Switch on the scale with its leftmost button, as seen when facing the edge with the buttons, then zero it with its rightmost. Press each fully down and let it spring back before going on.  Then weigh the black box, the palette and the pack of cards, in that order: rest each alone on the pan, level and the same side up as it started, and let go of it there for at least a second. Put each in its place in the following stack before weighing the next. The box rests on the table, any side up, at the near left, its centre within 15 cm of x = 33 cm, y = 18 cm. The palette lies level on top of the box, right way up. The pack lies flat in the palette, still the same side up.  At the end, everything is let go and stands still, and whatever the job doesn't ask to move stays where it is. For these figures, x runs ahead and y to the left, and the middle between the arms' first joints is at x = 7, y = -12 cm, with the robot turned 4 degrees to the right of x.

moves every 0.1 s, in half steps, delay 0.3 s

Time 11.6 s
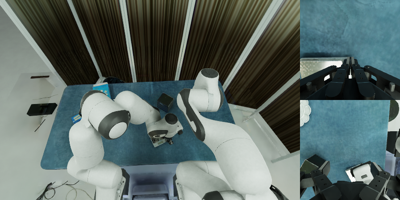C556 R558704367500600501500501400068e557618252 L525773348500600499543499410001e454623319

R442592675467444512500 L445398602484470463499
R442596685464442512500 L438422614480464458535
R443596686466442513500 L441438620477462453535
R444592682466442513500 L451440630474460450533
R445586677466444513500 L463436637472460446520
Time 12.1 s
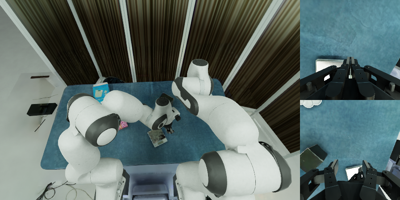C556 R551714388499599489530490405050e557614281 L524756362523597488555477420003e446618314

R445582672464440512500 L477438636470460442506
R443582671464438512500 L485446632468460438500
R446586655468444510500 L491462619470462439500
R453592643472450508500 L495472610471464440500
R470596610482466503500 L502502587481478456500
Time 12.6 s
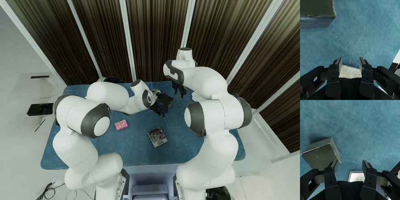C556 R542728417500595470563477426050e554625323 L514745388554582483563447444036e435620320

R483596581489480501500 L506524569491488470500
R492568551494488498500 L514520543498496480500
R500534526497492497500 L519506521502500488500
R500508513497494497500 L518492507505502494500
R501492506497494497500 L514482501508504499500
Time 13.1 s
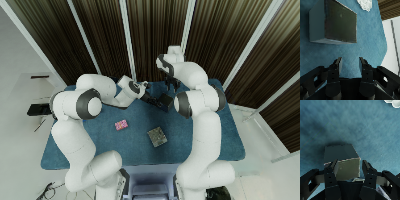C556 R535746436501592461577474442050e550646347 L510748405574565483556426464036e424629334

R500492503497494497500 L510480500510504500500
R502498501497494497500 L506480499510504500500
R500504500 L503482497508502499500
R499508502 L500486497507502501500
R500510503 L498488496
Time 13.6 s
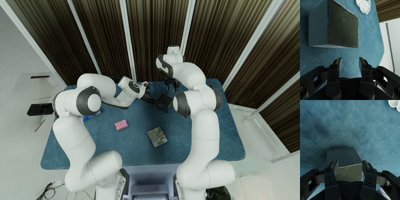C556 R536746437502592460578473443050e550650350 L512749406576562483554424463036e423632338

R500508503 L498492493
L498498490
L498502490
R501496498 L496504492
R501494498 L497504497
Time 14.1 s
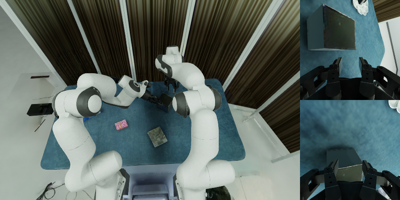C556 R535747438504591459579472445050e549651351 L513746407576563484554426460036e423631336

R501496498
R503496497
R503498497
R503498497
R498522493 L502524507
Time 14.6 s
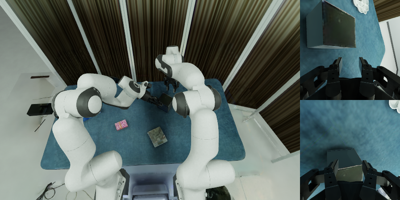C556 R535747438504591459579472445050e549652351 L512747406576564484554426460036e424631337

R496546489 L505548509498498499500
R493572486 L508574512
R490592487503498500500 L514596514
R487596487 L519602515
R487590487 L523598519
R489560491 L524570522
R493534496 L521546522
R496514499 L516526521
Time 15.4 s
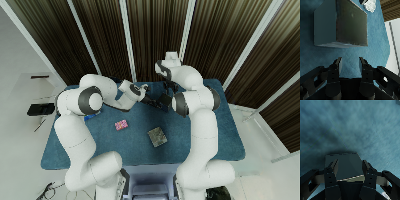C556 R534760436504591459579472446050e549654352 L511759406575564485556426461036e423635341

R496506502 L513516519
R496504502 L512514517
R496504502 L511514514
R496504499 L510516510
R497504495 L508514506
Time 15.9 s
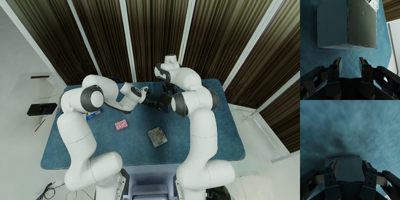C556 R534763435504591459579472446050e548656353 L513762407576563486555425462036e422640346

R498502493 L505512504
R499498494 L502506501
R501496496
R501492498 L498494499
R501494498 L498492499
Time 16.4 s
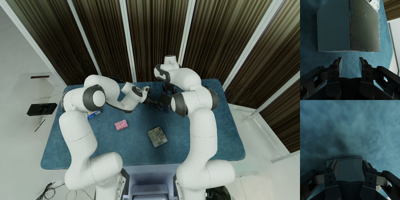C556 R533765435504591460579472446050e548656353 L514765409576563485554425461036e423642347

R501496498 L497492497
L498492496
L498494496
L498494496
L498494496
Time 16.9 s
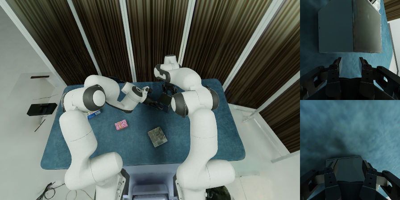C556 R533764435504592460579472446050e548655353 L514765409576563485554425461036e423643348

L498494496
L498494496
L497494495
L497496495
L497498495
L498502493
L498502493
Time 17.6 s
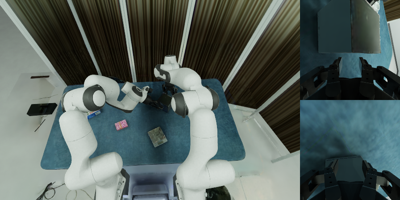C556 R533764435504592460579472445050e548655353 L514764409576563485554425461036e423643348

L497502495
L497502497
hold
hold
hold
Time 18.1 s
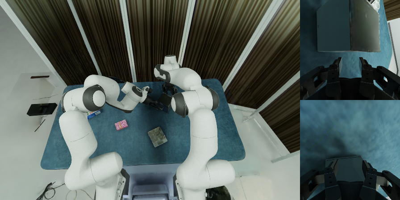C556 R533764435504592460579472445050e548654353 L514764408576563484554425461036e423642347

R494502492 L505500512
R487502484 L514500521500498500500
R480502474 L520500532
R472500464 L527500540
R476494470 L526502537
R482490475 L523506529
R486488479 L518510525
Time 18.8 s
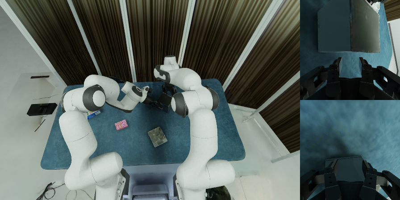C556 R532765433504592460579472445050e548654352 L514763410576563485555425462036e423642347

R485490477 L518508525
R487466474496506502500 L517484527501504498500
R489442473496512502500 L514460527501512498500
R486414450496524502500 L505430509501520498500
R483394426495532503500 L496406492501528498500
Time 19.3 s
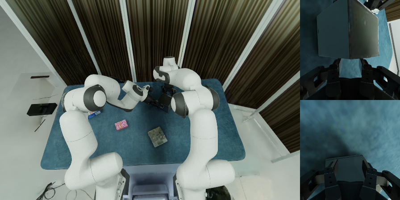C556 R532765433505592461579473445050e548651350 L515763410575564484555426461036e424641347

R474402393493540505500 L484412463503534500500
R468418368492546506500 L475424446503538500500
R460444346494548508500 L468446425503538500500
R453466333495548509500 L466468413504538498500
R448480326496546507500 L466486403505536497500
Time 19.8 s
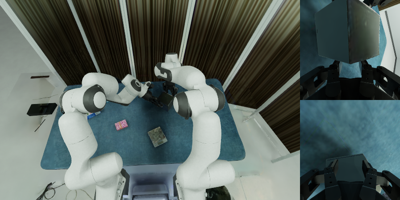C556 R532751426501592462568472432050e550641342 L513751405571563468545425453036e425637343

R447486325496544507500 L468492397505534497500
R443488327496542507500 L471494394507534495500
R439486331499540507500 L472494395507534495500
R438486333499542507500 L472494395508536496500
R438486336501542506500 L474494396508538496500
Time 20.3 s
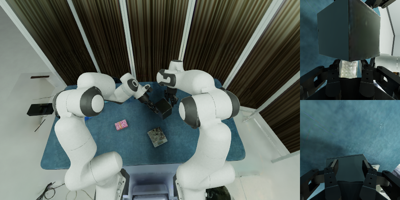C556 R529748400490592462548471417050e552625325 L504748386561562451533424444036e425630335

R439488344501544506500 L478496404507540495500
R440490353501546506500 L482500411507540495500
R445508375502534507500 L489518421507528495500
R448524396503520505500 L494536428506516492500
R458534432502510507500 L501548454506506492500
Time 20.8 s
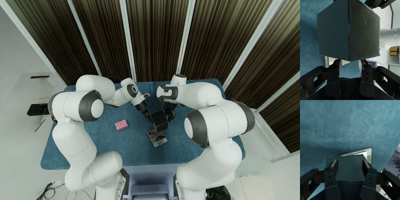C556 R523749373480592465526471408050e553616306 L496748366546563437519424438036e427625329

R464538462501506506500 L505556478508502494500
R470534486501504506500 L508550499508498494500
R475530503 L512546510506498492500
R478524511 L511536509505500491500
R480518512498498506500 L509528508502502491500
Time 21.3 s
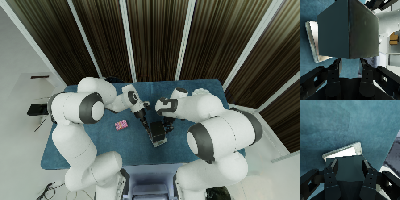C556 R521756359477592468518472406050e553613298 L492755356542564435515425436036e428624327

R484512513499498507500 L506522505502502491500
R487510515499498507500 L503516503504502493500
R495508519499498507500 L496514502504504493500
R504506521499498507500 L489514501504504493500
R511506522499500507500 L483512499502504494500
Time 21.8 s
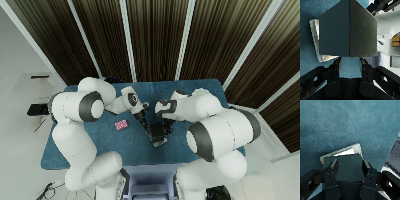C556 R521758358477592468517472406050e552614299 L492757356543563436515425436036e427625329

R515506523501500506500 L478512495502504494500
R512506520501500506500 L484510495502504494500
R508506519 L489506494502504494500
R502506517 L495504496502504494500
R500506516 L497504497502504494500
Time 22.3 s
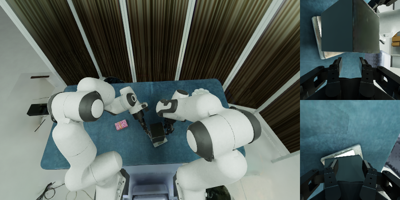C556 R523758359477592469517472405050e553614299 L490758356543564436515425436036e427625329

R500506516 L497504497502504494500
R500506516 L497504497502504494500
R499506514 L497504497502502494500
R497506516 L497504497
R494504513
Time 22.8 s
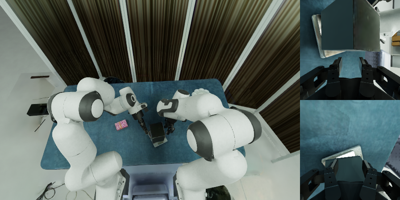C556 R523758359476592469518472405050e553614299 L489759356543564436514425435036e427625329

R494502511
R493500505 L504500501
R496498502 L506500502
L506500502
R500496497 L506500502
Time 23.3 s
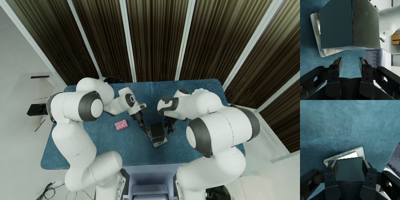C556 R523759362475592468518472406050e553614301 L488759356544563436512425435036e426625329

R500496497 L506500502
R500496497 L507500501
R500496497 L506500499
R500496497 L506500499
R500496497 L506500499
R500496497 L506500499
R500496497 L504500501
R500496497
R500496497
R500496497
R488496493 L516500500
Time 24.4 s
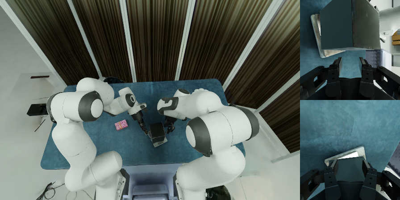C556 R523759362475592469518473406050e552614302 L489759356544563436512426434036e426625329

R476496488500498500500 L530500501
R466494485 L544500503
R458494481 L552498503
R466496485 L539498506
R476496485 L530496511
R475496487 L528496510
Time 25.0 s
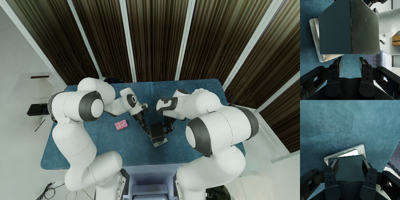C556 R520759361475591468519473406050e552614302 L493759355544563436511426434036e427625329

R475496487 L528496510
R473474486 L527472512
R470450486 L524450512
R445428486 L496426512
R419412485 L470406514
R386424487 L436414518
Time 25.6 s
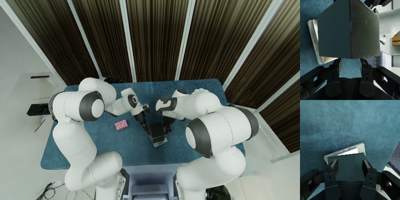C556 R520758361474591469519473406050e552614300 L493759355544563436512425435036e427624328

R364442487497502497500 L414430517504498501500
R348468484 L399456516
R340486481493502499500 L392474512504500501500
R337498481492502501500 L389484513
R335506487492502501500 L388488517
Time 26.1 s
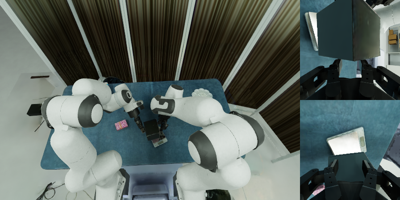C556 R507746362475593472518476405050e551613293 L479748355544561434511424436036e427620321

R335514490490502502500 L388488520505500504500
R333516490490502502500 L387486521505502504500
R333518490490502502500 L386484523505502504500
R333518493492502504500 L386480523505502504500
R333516493492502504500 L386478526
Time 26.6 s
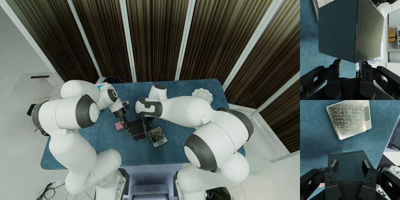C556 R484744360475593472516476404050e547614296 L456749354544561434510424436036e423619317

R332516494493502502500 L386478526
R333516495493502502500 L386478526
R333518495 L386480526502502501500
R333518495 L388482527
R334520498 L388486527
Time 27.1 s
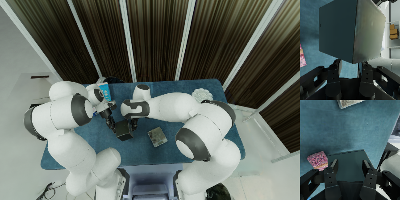C556 R460743360474592471515474404050e540617305 L432748354542563435510425435036e418619316

R334522498 L388490527
R332524500497500500500 L386494529497502497500
R335538500 L389510528
R338550499497502500500 L392522528
R372578502 L423552528
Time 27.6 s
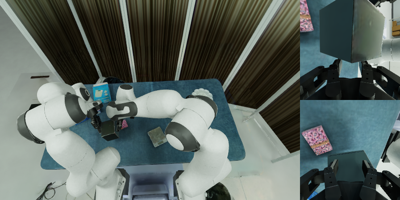C556 R437743359474592471514473405050e531624313 L409747354541564435510426433036e412621316

R405602502 L454574527
R438602503 L483576527
R457592506 L498570527
R462568505 L503550525
R464550507 L502536523
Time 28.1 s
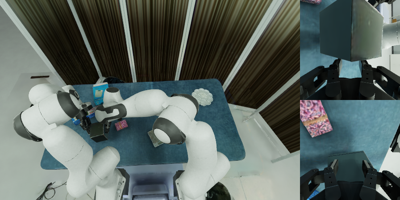C556 R421754359474592469513472405050e521632322 L393756354542564435509426433036e403627321

R465530508505496504500 L498516522
R468518507505496504500 L496504520498502506500
R472512508505496504500 L492498519498502506500
R477512509505496504500 L488498518498502506500
R490512510505496504500 L476498514498502506500
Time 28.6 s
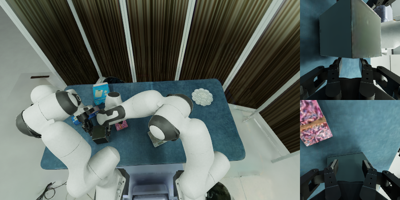C556 R421762359475591468512470405050e518637325 L393764355543562434507425434036e398632326

R504512511505496504500 L464498512498502506500
R521514512 L447498508498502506500
R540514514 L432498504498502506500
R541514516 L437496498496502505500
R539510516 L447494495496504505500
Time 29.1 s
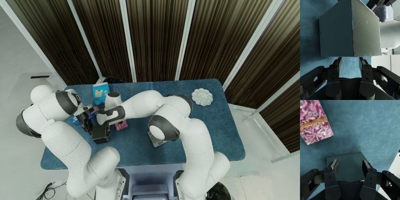C556 R420762359474591469513471405050e518637325 L392764356543563435508426433036e397633326

R530506517 L461492494495506503500
R523504513 L468490495495506503500
R518504512 L471488494495508503500
R517506511 L471488494495508503500
R515506510 L474488497496506502500
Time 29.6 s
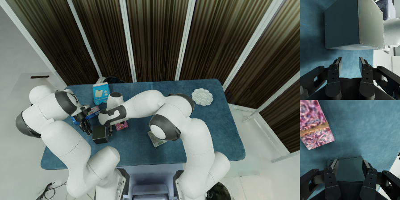C556 R423763359474591469514472405050e519637326 L387765357544564436509427433036e396634327

R512504507 L483492499
R506502502 L491496498
hold
hold
R496498499
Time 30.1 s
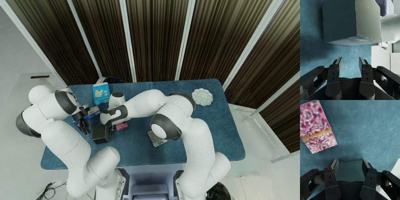C556 R426764361474592470514473405050e520636326 L383764356541563434508425434036e396634327

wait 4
R499472502 L500470500503500503500
R499442502 L502442501507500504500
R530418517500502497500 L475410503521500506500
R566404530502504494500 L451384504535500508500
R613426551503506490500 L428382500552498512500
